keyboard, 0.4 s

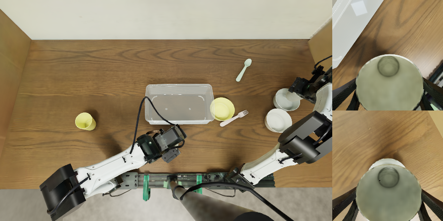R 604 775 347, 23 91 35, 85 -1 -53, 75. L 15 818 116, 28 94 21, 61 -1 -79, 75. Camera 911, 0 95 32, 100 0 0

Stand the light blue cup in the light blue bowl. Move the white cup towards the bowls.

R> f28 x15 L> d6 f10 s1 x16
